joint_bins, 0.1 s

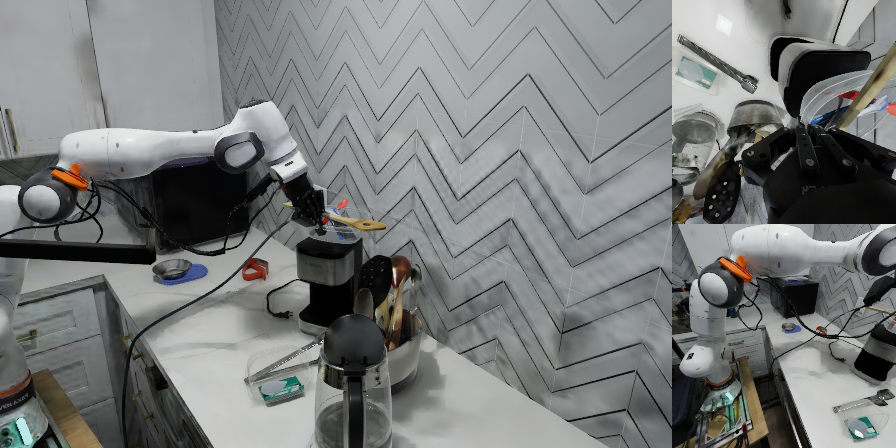R joints -20 22 -14 -69 7 116 37, 669 -387 318, 35 -22 -91, 89 36 26, 6. Camera -102 -1275 769, 64 69 -35, 73 -68 -1

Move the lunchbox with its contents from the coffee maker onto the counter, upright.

128 128 128 128 128 128 128 0
